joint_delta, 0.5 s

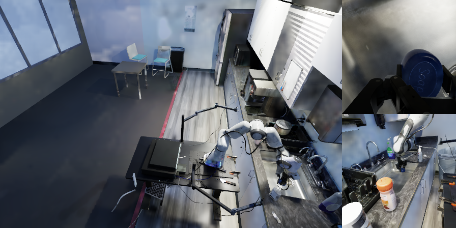R joints -10 34 -7 -111 5 145 4, 588 -184 -35, -1 0 -100, 42 91 -1, 56. Camera -367 -1227 1500, -9 79 -61, 99 12 0

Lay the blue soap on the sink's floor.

R459600537551481555376460
